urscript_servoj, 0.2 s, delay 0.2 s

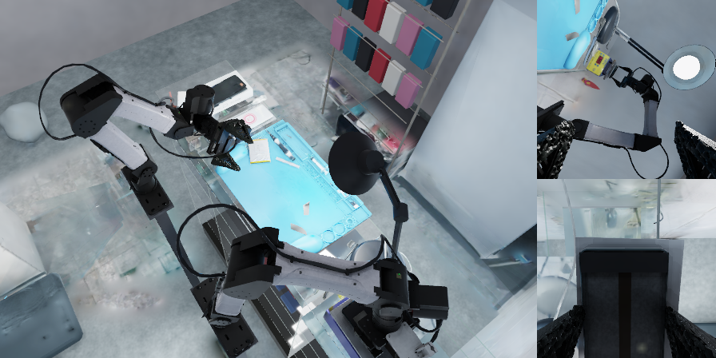R joints -41 102 87 -63 14 49, 258 -507 131, -1 -31 -95, -100 4 0, 74. L joints -2 74 21 35 73 -103, 251 58 170, 24 -97 -9, 51 5 86, 93. Camera -39 -493 1038, 30 44 -85, 83 -56 0
servoj([-0.7165, 1.7875, 1.5194, -1.0964, 0.2367, 0.8552]) # right
rq_move(54) # right
servoj([-0.0306, 1.2880, 0.3643, 0.6060, 1.2769, -1.7934]) # left
rq_move(3) # left

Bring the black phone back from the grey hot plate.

servoj([-0.6640, 1.5304, 1.4335, -1.1839, 0.0561, 0.9157]) # right
rq_move(97) # right
rq_move(1) # left
